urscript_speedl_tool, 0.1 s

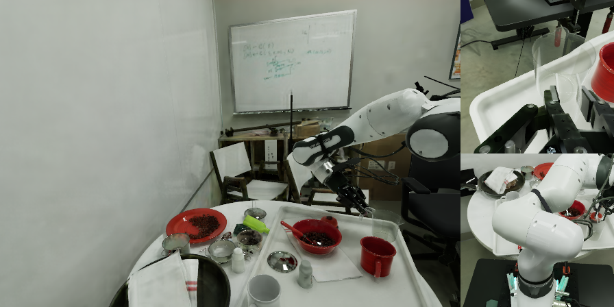R 461 444 716, 47 53 -71, -83 0 -55, 24. Camera 563, -2 27 96, 100 6 0

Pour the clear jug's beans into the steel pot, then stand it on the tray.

speedl(in_tool([0.000, 0.000, 0.000, 0.00, 0.00, 0.00]), a=5)
rq_move(254)
